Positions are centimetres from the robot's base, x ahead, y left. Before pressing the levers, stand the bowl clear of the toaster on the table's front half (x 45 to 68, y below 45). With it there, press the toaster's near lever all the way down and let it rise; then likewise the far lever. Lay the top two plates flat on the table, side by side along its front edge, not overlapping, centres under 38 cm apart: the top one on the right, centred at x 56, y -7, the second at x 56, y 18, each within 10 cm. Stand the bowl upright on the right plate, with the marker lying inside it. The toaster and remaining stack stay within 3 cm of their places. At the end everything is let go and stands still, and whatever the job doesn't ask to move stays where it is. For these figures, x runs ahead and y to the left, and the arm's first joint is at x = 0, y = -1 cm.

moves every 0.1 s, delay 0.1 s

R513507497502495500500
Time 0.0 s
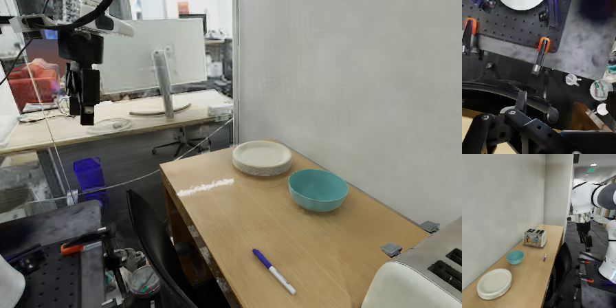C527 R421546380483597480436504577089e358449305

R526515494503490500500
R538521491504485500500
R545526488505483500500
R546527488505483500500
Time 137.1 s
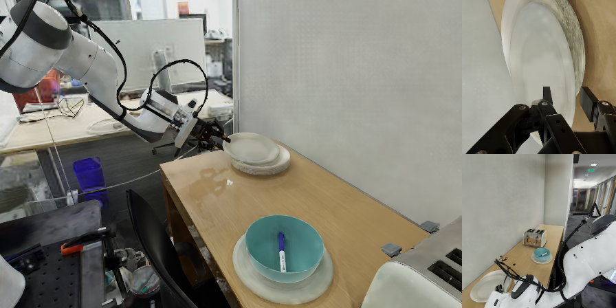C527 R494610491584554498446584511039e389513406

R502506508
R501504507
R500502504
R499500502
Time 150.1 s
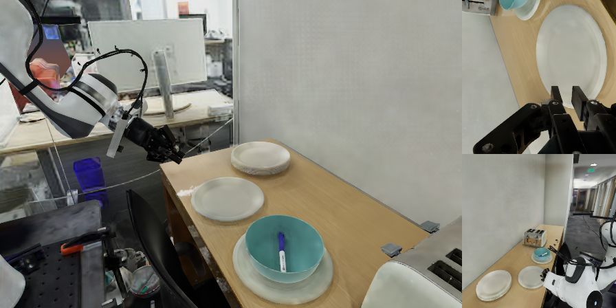C527 R460593432583551477451586514021e357473383

R501495500499497498500
R502495502499497498500
R502494503499497498500
R502495503499497498500
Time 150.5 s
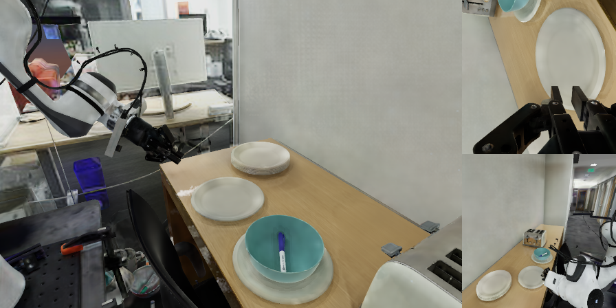C527 R460593431583551477450586513021e358471382

R502496502
R502499501
hold
R501501501
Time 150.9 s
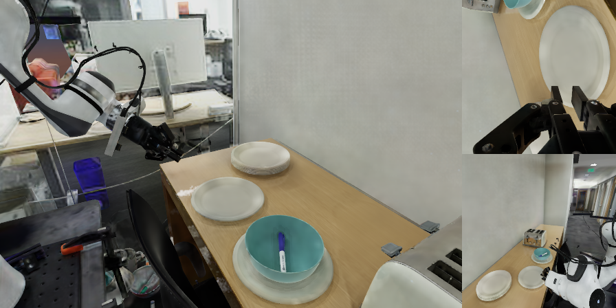C527 R460591431584550478451587511021e357471382

R501501501
R501501501
R501502501
R501502501
R501502501
R501502501
R500502502
R500501502
R500501502
hold
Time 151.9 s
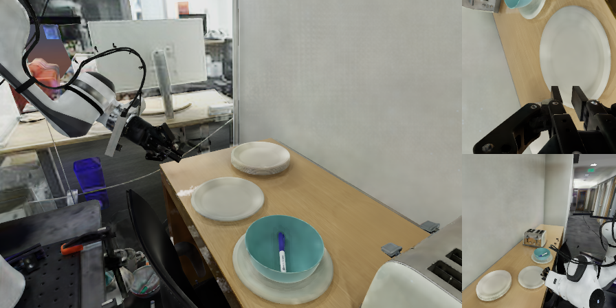C527 R460591431584550479451587511021e357472382

hold
hold
R500500501501500500540
R500500501501500500540
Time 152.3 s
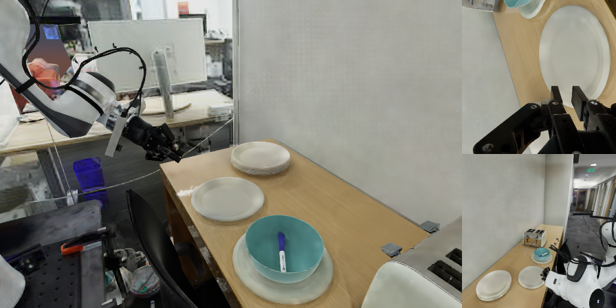C527 R460591431584550479451587511022e357472382

R501500501501500500540
R501499500500501500538
R500500500500501500529
R500500500500501500519
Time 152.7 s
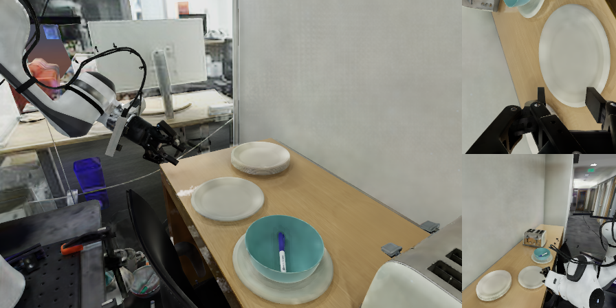C527 R460591431584550479451586511056e357472382

R500500500500501500510
hold
hold
hold
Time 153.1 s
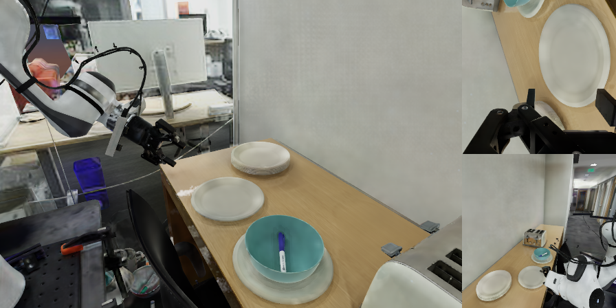C527 R460591432584550479451586511071e357472382

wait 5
R498501499
R498501499
hold
hold
hold
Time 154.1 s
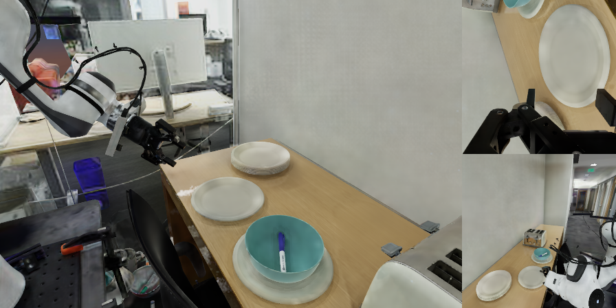C527 R460591431584550479451587511071e357472382

hold
hold
hold
hold
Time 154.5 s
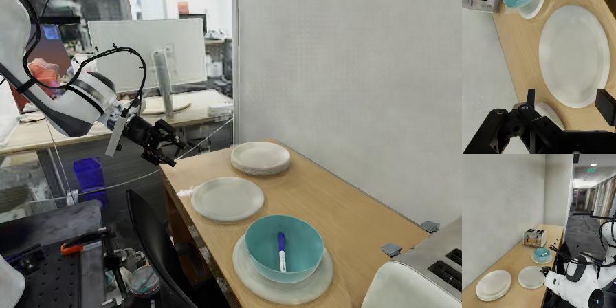C527 R460592431584550478451587511071e357472382

hold
hold
hold
hold
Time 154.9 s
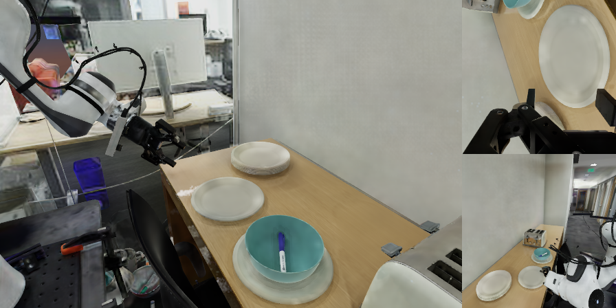C527 R460592431584550478451587511071e357472382

hold
hold
hold
hold
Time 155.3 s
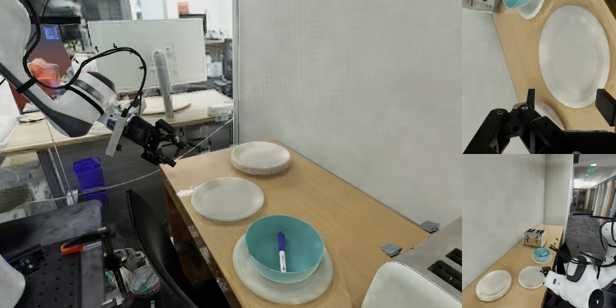C527 R460592431584550478451587511071e357472382

done
